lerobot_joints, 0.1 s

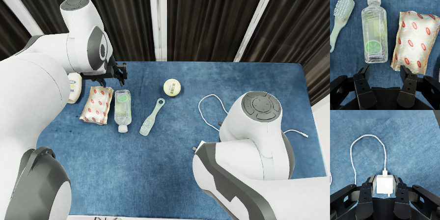R joints 33 -1 -27 -152 -1 151 83, 419 -206 118, -1 0 -100, -85 53 1, 32. L joints -16 41 12 -90 -14 124 135, 671 162 96, -10 -6 -99, -3 100 -6, 56. Camera 245 -43 843, 39 2 -92, 0 -100 -2
{"right_j1.pos": 32.6, "right_j2.pos": -0.9, "right_j3.pos": -26.6, "right_j4.pos": -151.9, "right_j5.pos": -1.0, "right_j6.pos": 150.8, "right_j7.pos": 83.4, "right_grip.pos": 37, "left_j1.pos": -15.9, "left_j2.pos": 40.5, "left_j3.pos": 11.7, "left_j4.pos": -90.3, "left_j5.pos": -14.4, "left_j6.pos": 124.2, "left_j7.pos": 135.4, "left_grip.pos": 66}

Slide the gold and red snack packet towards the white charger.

{"right_j1.pos": 32.6, "right_j2.pos": -0.9, "right_j3.pos": -26.6, "right_j4.pos": -151.9, "right_j5.pos": -1.0, "right_j6.pos": 150.8, "right_j7.pos": 83.4, "right_grip.pos": 38, "left_j1.pos": -14.3, "left_j2.pos": 42.1, "left_j3.pos": 11.9, "left_j4.pos": -88.2, "left_j5.pos": -12.5, "left_j6.pos": 125.4, "left_j7.pos": 139.6, "left_grip.pos": 66}
